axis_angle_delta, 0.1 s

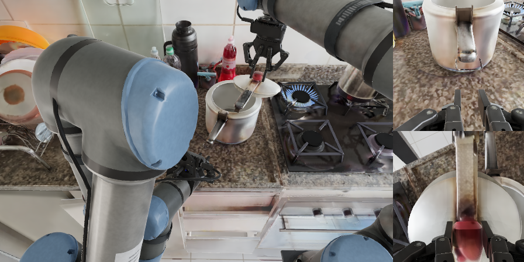R 519 -174 276, -30 16 -94, 43 90 1, 34. L 312 -4 123, 80 -38 -47, -43 -90 0, 21. Camera -108 1 761, 64 2 -77, 2 -100 -1

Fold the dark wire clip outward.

right position: 0.3 1.1 -0.2; rotation: 0.37 -0.26 -0.89 0.1; gripper: 0.0
left gripper: 2.1
